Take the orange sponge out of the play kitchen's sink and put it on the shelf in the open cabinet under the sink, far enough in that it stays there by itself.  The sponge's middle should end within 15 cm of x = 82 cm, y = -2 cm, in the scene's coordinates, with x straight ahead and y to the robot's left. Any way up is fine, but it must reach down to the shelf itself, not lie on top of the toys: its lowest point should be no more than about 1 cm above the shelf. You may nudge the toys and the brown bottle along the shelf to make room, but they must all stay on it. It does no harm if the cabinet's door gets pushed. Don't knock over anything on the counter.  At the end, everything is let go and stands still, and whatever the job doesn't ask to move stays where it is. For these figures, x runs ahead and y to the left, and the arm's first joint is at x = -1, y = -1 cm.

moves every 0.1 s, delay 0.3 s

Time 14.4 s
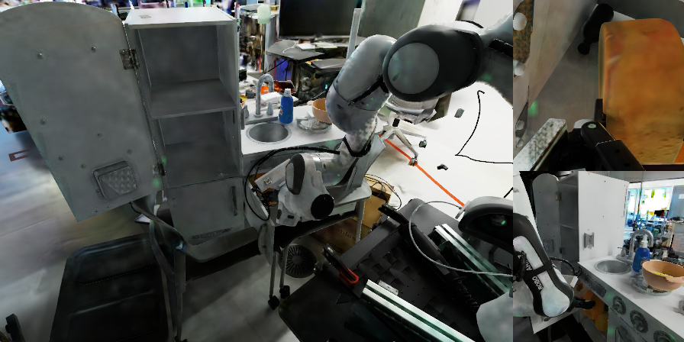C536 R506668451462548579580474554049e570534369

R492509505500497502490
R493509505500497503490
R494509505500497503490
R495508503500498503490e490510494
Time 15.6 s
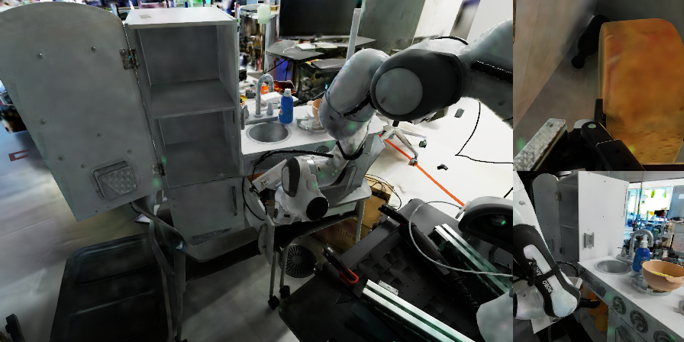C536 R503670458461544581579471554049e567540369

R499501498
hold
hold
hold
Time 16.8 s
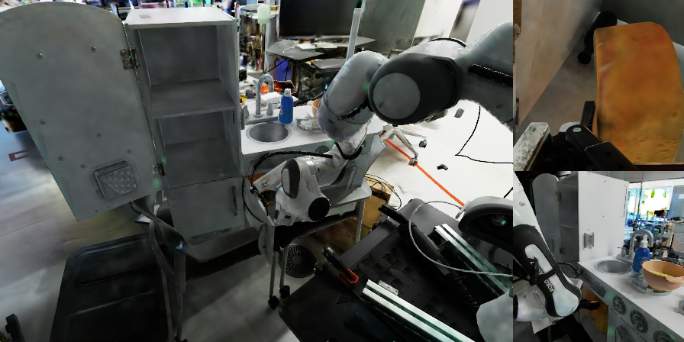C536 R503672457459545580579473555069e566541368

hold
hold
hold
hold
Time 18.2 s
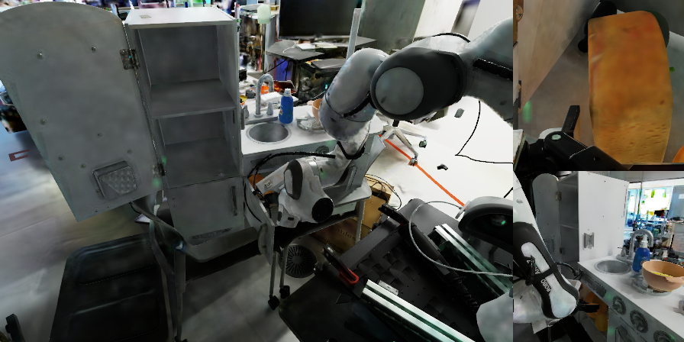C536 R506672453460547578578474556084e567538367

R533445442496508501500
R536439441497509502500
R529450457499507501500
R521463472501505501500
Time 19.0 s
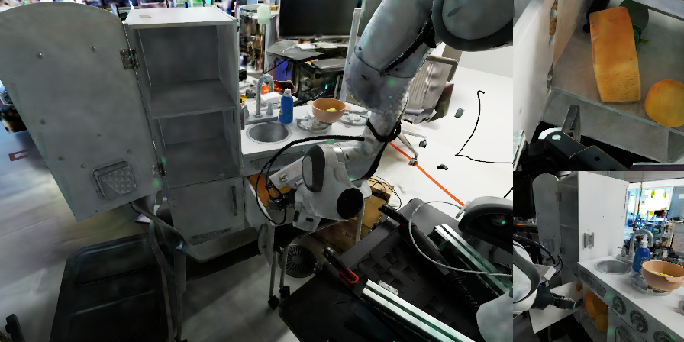C536 R517653429465555576582479554084e573511355

R502494498502502500500
R500494498
R499495499
R500496500
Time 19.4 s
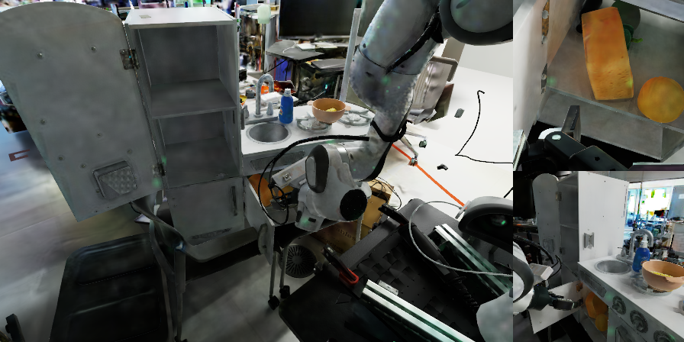C536 R519652428466554577583479551084e574509354

hold
hold
hold
R500502501
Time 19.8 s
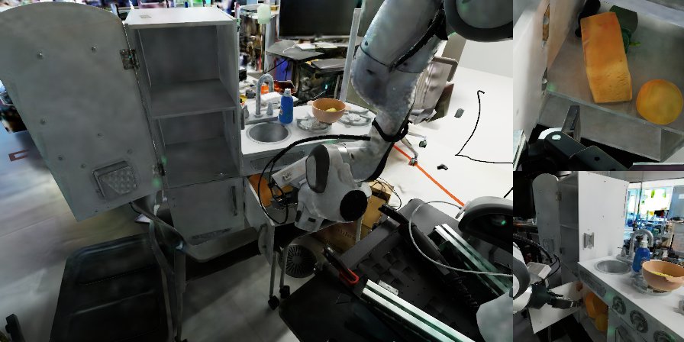C536 R519650427467553578584479550084e574508353

R500502501
R500502501
R500502501
R500502501
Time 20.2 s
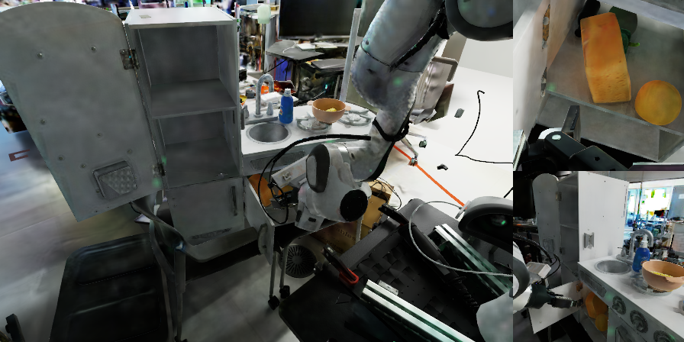C536 R519650427467553578583478551084e574508353

R500502501
R500502501
R500502501
R500502501
R500502501
R500502501
R500502501
R500502501
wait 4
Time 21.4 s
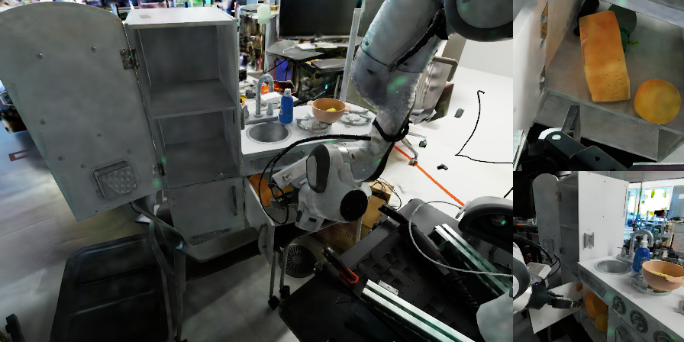C536 R519651427467553578583478551084e574508353

done
